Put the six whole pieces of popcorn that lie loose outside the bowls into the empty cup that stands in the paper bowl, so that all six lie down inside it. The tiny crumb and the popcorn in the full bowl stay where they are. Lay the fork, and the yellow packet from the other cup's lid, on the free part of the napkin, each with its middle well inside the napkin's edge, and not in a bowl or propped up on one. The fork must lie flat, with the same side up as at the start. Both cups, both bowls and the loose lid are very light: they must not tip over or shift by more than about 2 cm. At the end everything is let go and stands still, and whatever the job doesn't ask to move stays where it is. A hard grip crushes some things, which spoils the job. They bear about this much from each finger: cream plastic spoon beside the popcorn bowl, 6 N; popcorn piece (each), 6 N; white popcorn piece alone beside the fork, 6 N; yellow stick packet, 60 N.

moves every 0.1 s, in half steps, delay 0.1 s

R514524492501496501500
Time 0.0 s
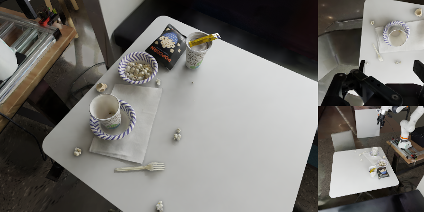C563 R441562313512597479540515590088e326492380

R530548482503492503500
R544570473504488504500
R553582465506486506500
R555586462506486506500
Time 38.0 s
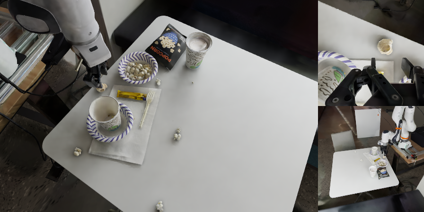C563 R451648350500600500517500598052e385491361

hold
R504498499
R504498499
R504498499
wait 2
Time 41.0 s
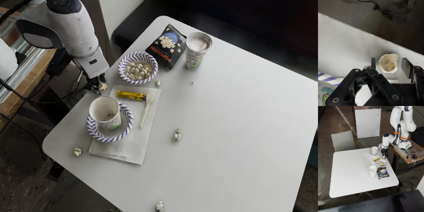C563 R447661351499600501517499598052e397497359

hold
hold
R497500500500500500481
R497498500500500500481
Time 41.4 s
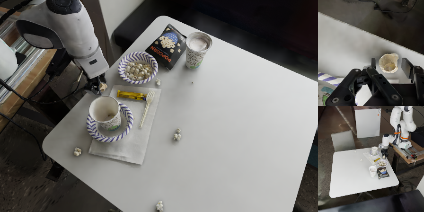C563 R447661351500600501518499598051e397497358

R499498501500500500484
R499498501500500500494
hold
hold
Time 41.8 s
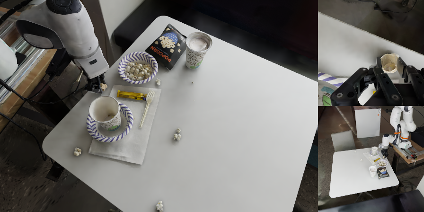C563 R447661351500600501517499598034e397497358

hold
hold
hold
hold
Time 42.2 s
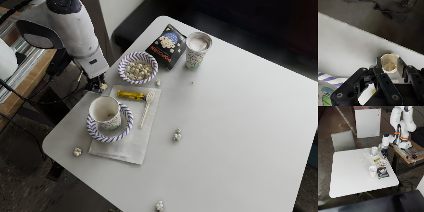C563 R447661351500600501517499598034e397497359

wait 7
R500470497
R501440493500502500500
R509402475500512500500
R514372458500518500500
R519352445500526500500
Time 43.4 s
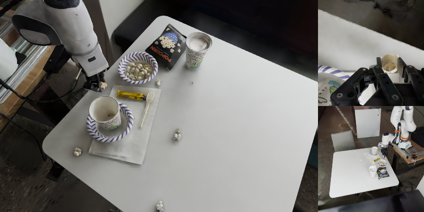C563 R448655349500600500520500598034e391494359

R520344438500530500500
R527354428500534500500
R532368421501538501500
R537412415501540501500
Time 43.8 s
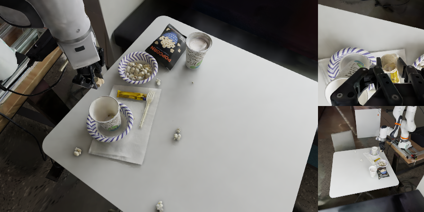C563 R452634339501600500536500593034e373487361

R540452413503540503500
R537484424501534504500
R539514425503534506500
R541532428503534506500
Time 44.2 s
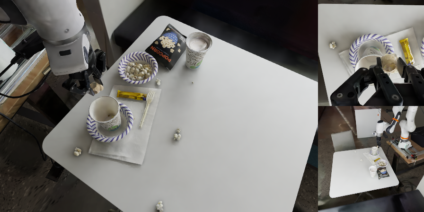C563 R455624326503600499554499584034e368486360

R543540435503530506500
R536552456503520506500
R530558476501510504500
R527560490503506503500
